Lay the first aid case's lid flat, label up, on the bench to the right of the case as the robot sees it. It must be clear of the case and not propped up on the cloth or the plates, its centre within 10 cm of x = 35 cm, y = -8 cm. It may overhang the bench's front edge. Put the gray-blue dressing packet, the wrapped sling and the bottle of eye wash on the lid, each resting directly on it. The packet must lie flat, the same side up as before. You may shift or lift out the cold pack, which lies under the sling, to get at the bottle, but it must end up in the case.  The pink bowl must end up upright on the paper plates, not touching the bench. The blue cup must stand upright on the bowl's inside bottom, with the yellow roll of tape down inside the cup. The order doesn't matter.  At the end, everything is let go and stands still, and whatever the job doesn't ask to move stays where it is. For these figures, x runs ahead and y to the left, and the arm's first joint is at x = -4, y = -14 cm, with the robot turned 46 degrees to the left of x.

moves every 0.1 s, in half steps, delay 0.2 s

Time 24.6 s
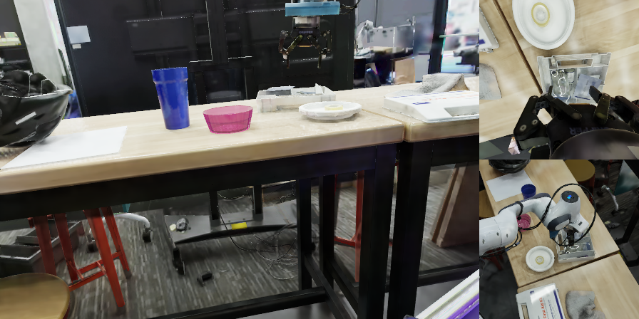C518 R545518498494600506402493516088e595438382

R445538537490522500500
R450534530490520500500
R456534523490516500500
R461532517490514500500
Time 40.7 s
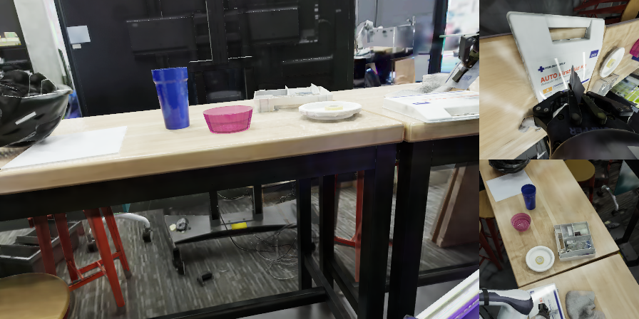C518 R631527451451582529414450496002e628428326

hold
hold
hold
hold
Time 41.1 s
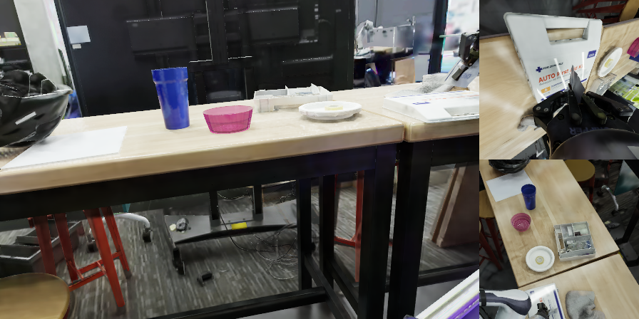C518 R630526450450581530414449495002e629429325

hold
hold
hold
hold
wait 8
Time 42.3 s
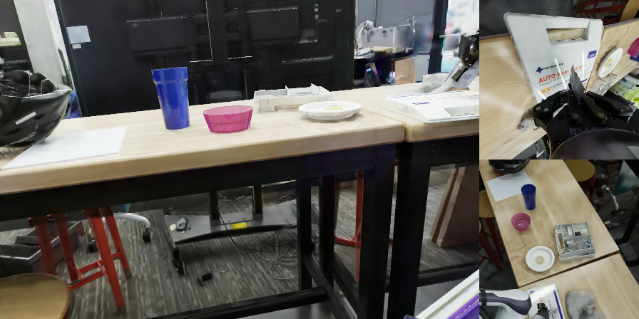C518 R630526450450581530414449495002e629429325

hold
R502506501
R503516503
R501524504
R501532504
R499524502
R498518500
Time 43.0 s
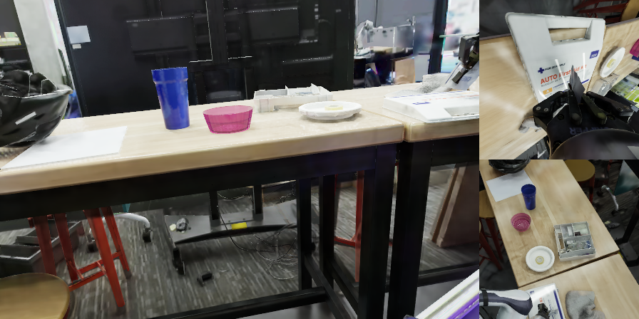C518 R631528451451582530414449496002e629429326

R496510499502498501516
R496504499503498503516
R496502499505498503514
R498502499505498503505
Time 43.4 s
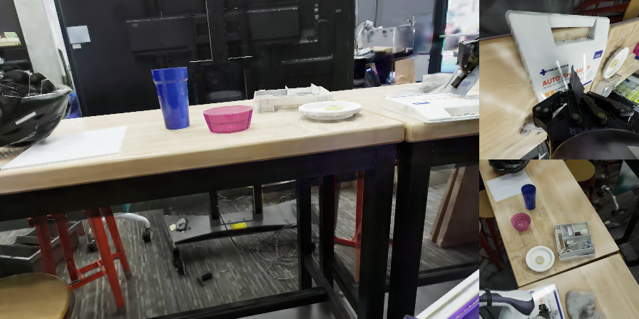C518 R631531451451582529414450497008e629428328

R497502497
R497502497
R495502497
hold
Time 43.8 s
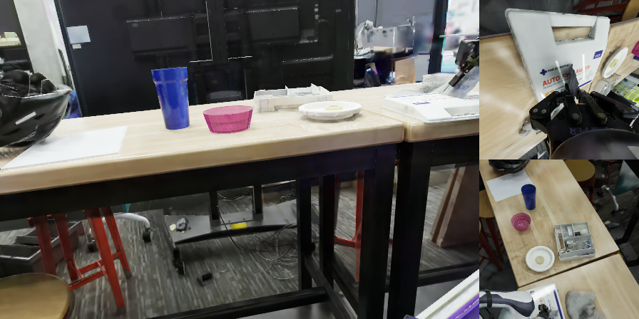C518 R631531451450581530414449496018e629428328

hold
hold
hold
R510478500500500500539
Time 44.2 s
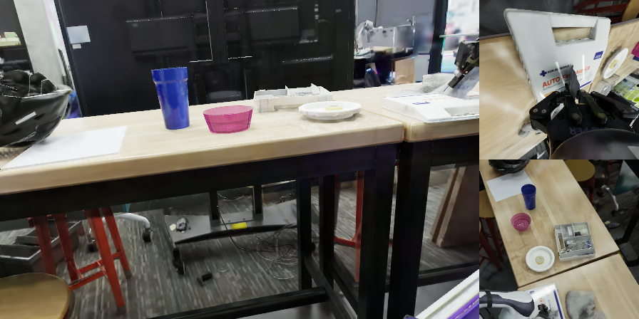C518 R630531451450581530414449496018e629428328

R521462501500500500539
R533444501500500500536
R543436498498500500527
R550430493494500499518
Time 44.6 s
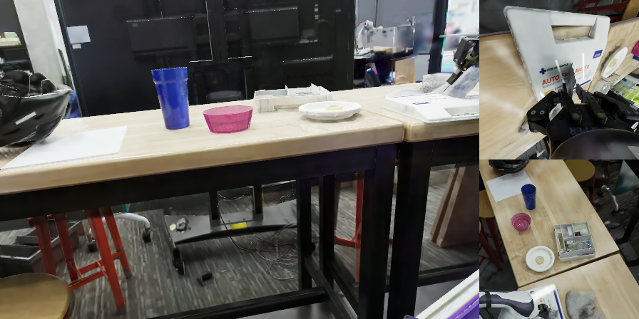C518 R631529452450581532414449495033e629428328

R500500500500500500509
R500500500
R494512499
R494510499
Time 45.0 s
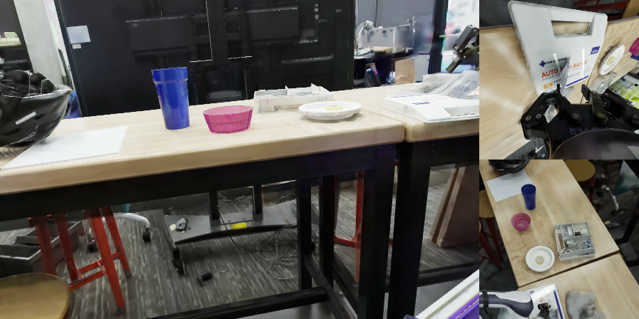C518 R632526453450580533414449493056e629429326

R496508499
R498506500
hold
hold
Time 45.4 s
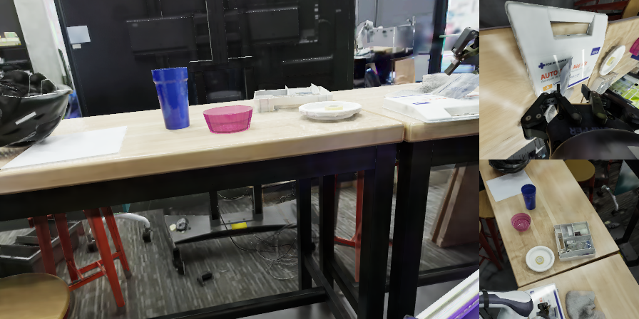C518 R631527452450580533414449494056e629429326

hold
R511506502492498485500
R519510502483496473500
R527512502476494460500
R534510506471496453500
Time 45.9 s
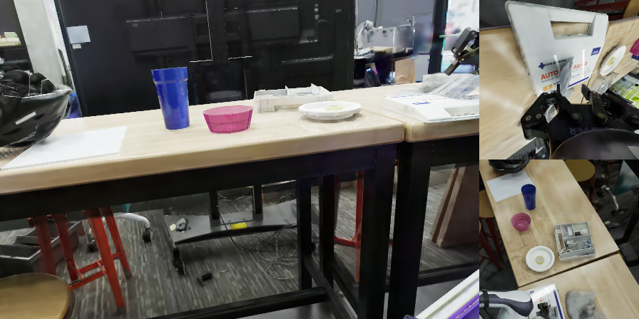C518 R631527452451581532413451493056e629429327

R543508507468498450500
R548506505465498448500
R550500503464500451500
R551492500462500451500
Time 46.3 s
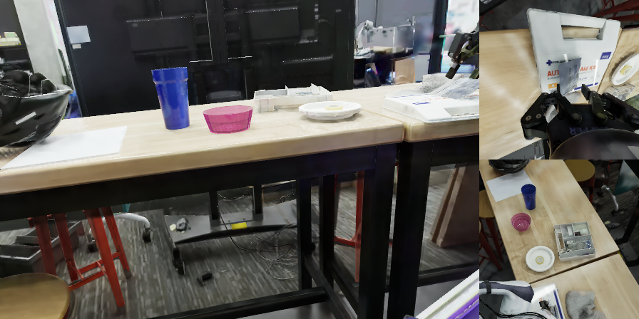C518 R634528453469592522405470492056e625427330

R540460503465502457500
R530430505469504462500
R497432521477506472500
R471448533483508479500
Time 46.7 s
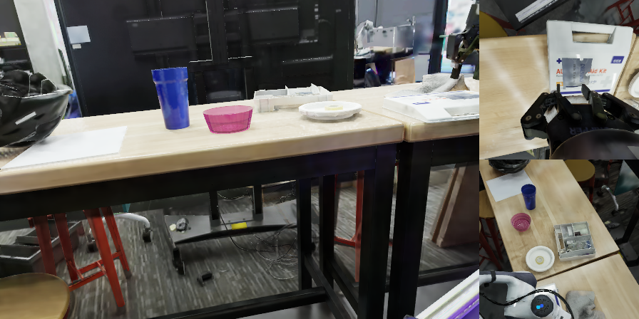C518 R638526454489599509401490492056e621426335

R454470540486510485500
R443490544487512487500
R435500548488512491500
R432504551488512493500
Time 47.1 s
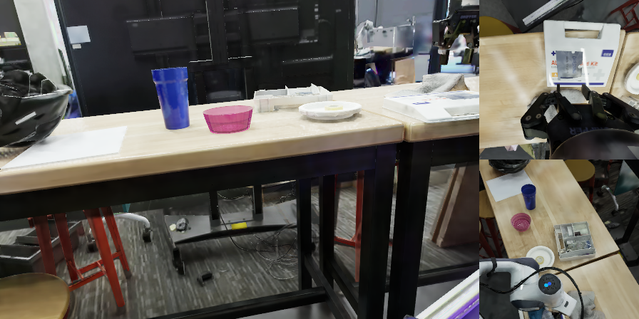C518 R632518458496600505400496493056e619426339

R451502538488510494500
R448502541490510494500
R442502542491512496500
R431502547491512498500
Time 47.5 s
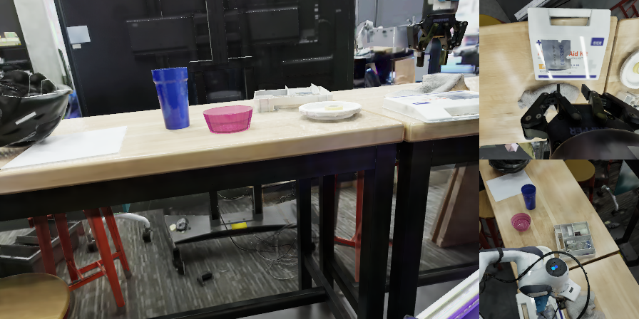C518 R622519465499600504400499495056e617426345

R445502537491510498500
R442504540491510496500
R438504543491512496500
R427504550491512498500
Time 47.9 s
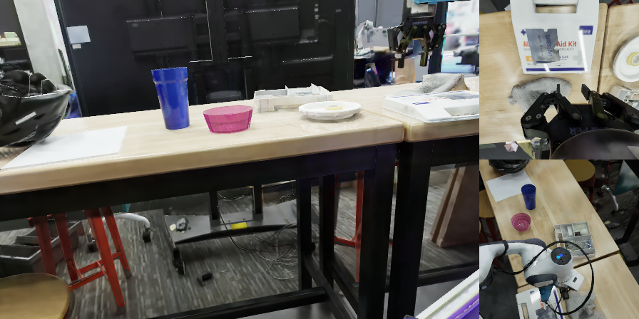C518 R612519471499600503400499496056e615426351

R443504538491512498500
R442504540491512498500
R438506543491512496500
R427504550491512496500
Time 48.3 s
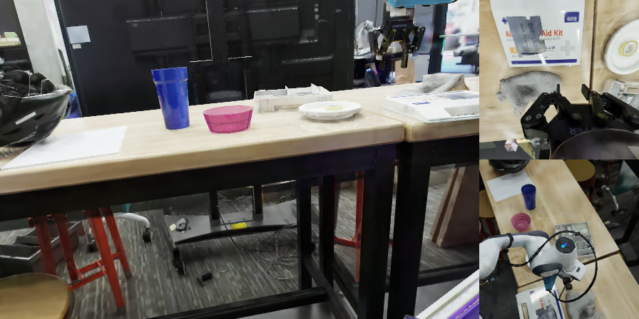C518 R603520477499600504400499498056e612427358

R441504538491510496500
R440506541491510498500
R436508544491512498500
R427506550491512498500
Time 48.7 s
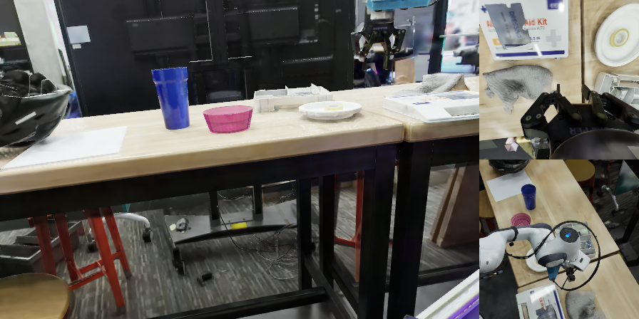C518 R593520483499600504400499500056e609429364

R444506540491510496500
R438510541491510496500
R437512546491512498500
R427512550491512498500
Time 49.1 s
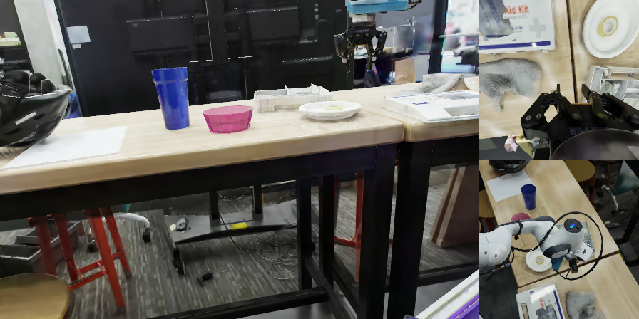C518 R583520489499600503400499502056e606431371

R442510540491510498500
R440514543491510496500
R435518546491510496500
R425520550491510498500
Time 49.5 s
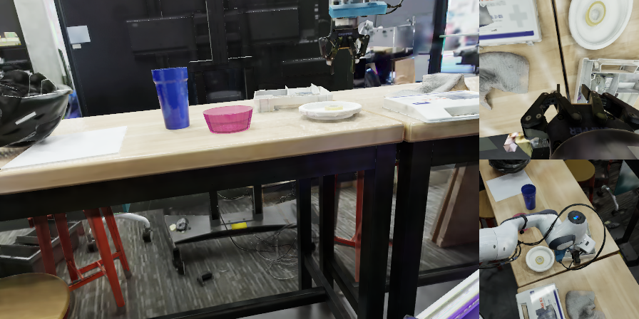C518 R575521495499600503400499503056e602434377

R442518540491508498500
R440522543491508498500
R440524543491508498500
R437524546491510498500
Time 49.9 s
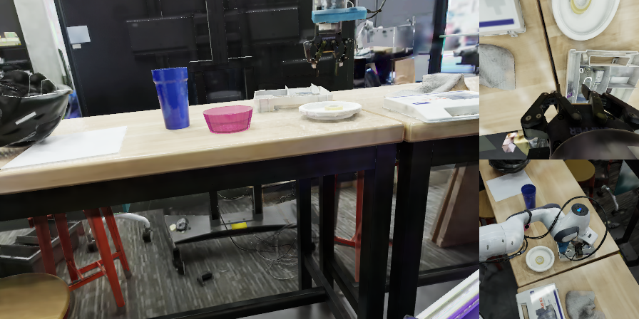C518 R564523502499600503400499504056e598439385

R442524540493508497500
R449522537493508497500
R460520530493508497500
R469516524491508498500
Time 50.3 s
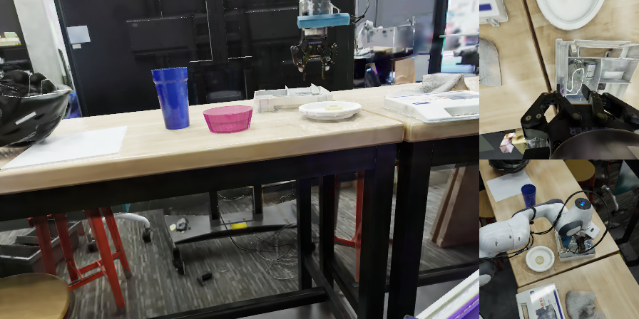C518 R555526507499600503400499504056e594445391

R476514520491508498500
R479512515491508498500
R482512512493510497500
R482512510493510497500
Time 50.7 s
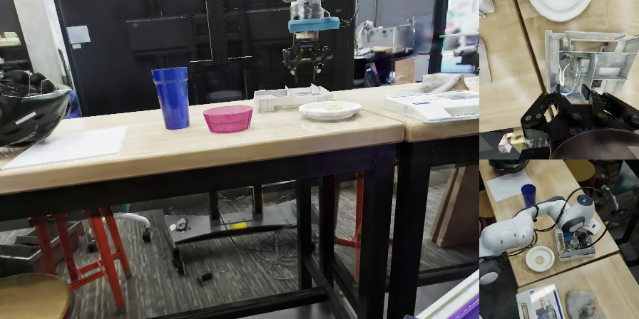C518 R550527511499600503400499504056e591449395

R484512510493508497500
R485512508491508498500
R491512506491508498500
R495512503491508498500
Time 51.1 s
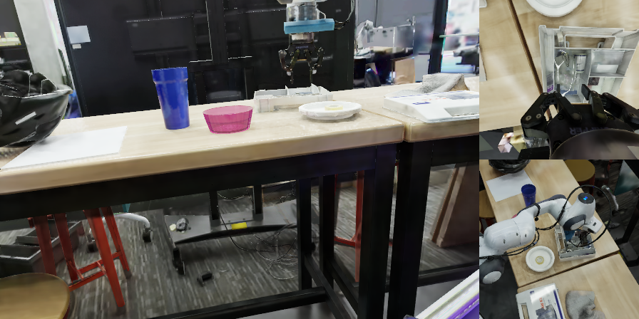C518 R547528513499600503400499504056e589452397

R498510500493508497500
R500510498493508497500
R501508496493508497500
R501508496493508497500
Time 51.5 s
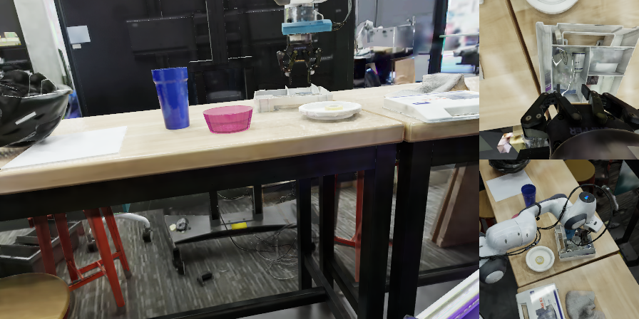C518 R546528514499600503400499504056e589454399

R501508498493508497500
R502506500496506499500
R505504503
R505500503
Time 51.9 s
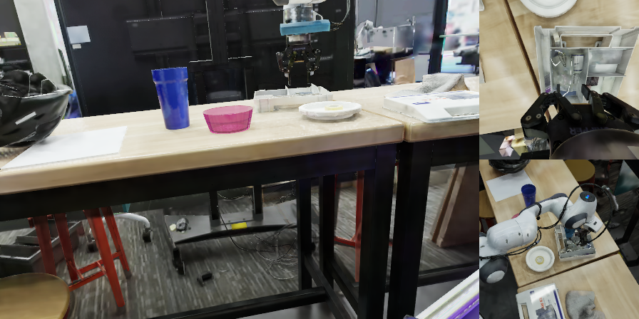C518 R546529513500600500400500507056e588455400

R504498501
R502498500
hold
hold
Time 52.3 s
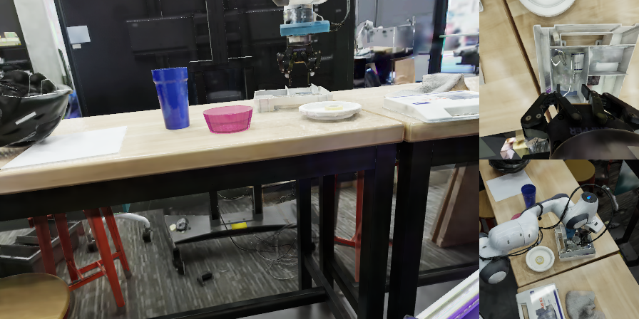C518 R546529514500600499400500508056e588456401

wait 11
R504508501
R507518503500498500500
R505530503
R503538505
R502542510502498501495
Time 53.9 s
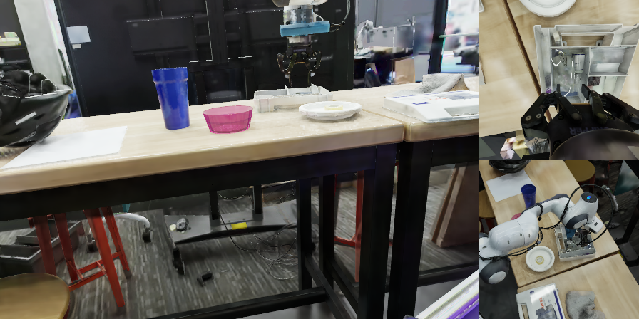C518 R546530513501600499400501508056e588456401

R501544512504498501495
R499540513504498501492
R499536513504498501495
R498526511504498501492
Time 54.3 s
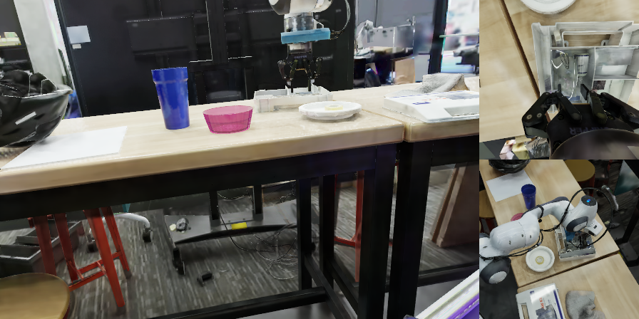C518 R547535513501600498400501508051e588456401

R498524511
R500524510505498503494
R500526508
R504524507503498503495
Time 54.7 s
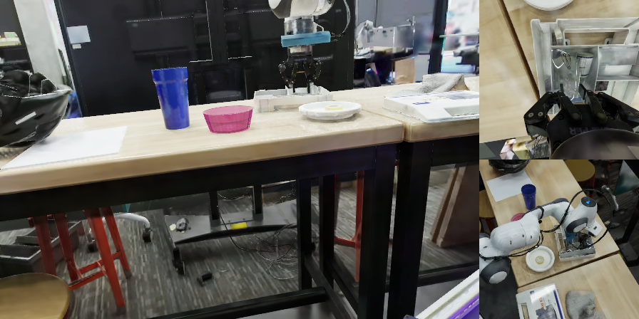C518 R547537513502600498400502508042e588456401

R506524507
R508522506502498501492
R509522504500498502495
R511520504500498502490
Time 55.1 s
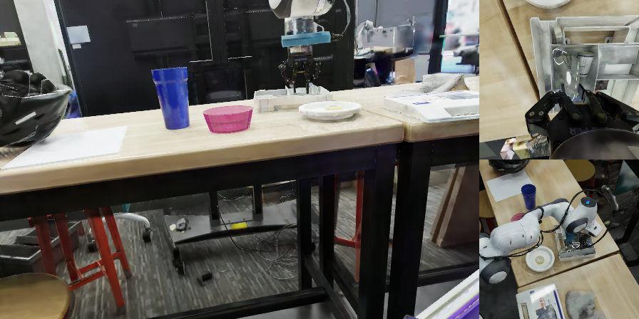C518 R547537513501600499400501508036e588456401

R515518503500498502494
R517514502500498502488
R518512500500498502492
R521508501500498502488
